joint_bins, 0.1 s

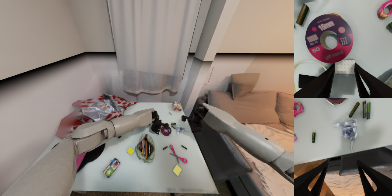R joints -38 -53 48 94 28 -45 89, 569 -311 107, -1 1 -100, 97 -26 -1, 77. L joints 62 23 -89 -71 5 20 63, 594 -45 13, -11 -28 -95, -92 39 -1, 49. Torso joints -316. Base. Camera 154 59 733, 79 0 -61, 1 -100 0

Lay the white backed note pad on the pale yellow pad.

125 127 134 128 122 127 124 216 129 130 128 123 128 131 130 123 128 128 128 128
